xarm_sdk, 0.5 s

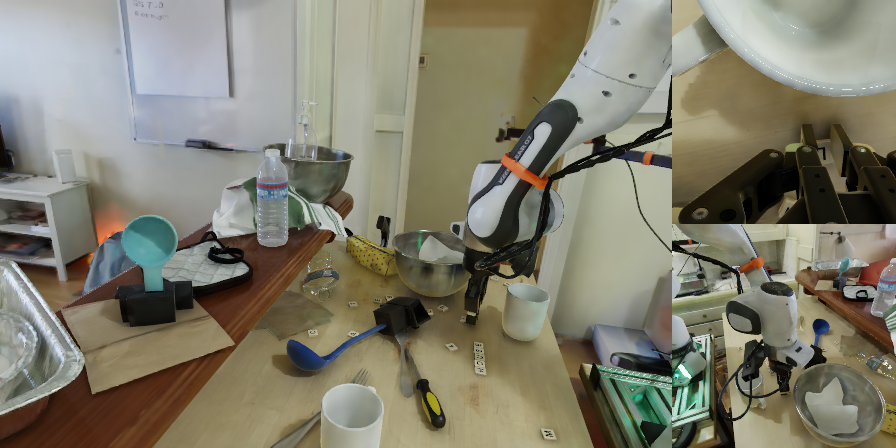R 329 -271 16, 0 0 -100, 22 97 0, 18. Camera 416 598 514, 24 -91 -34, -96 -27 4
arm.set_servo_cartesian([328.8, -271.3, 15.7, 179.9, -0.2, 167.1])
arm.set_gripper_position(171)

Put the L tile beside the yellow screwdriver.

arm.set_servo_cartesian([333.0, -219.2, 51.1, 180.0, 0.1, 170.4])
arm.set_gripper_position(78)
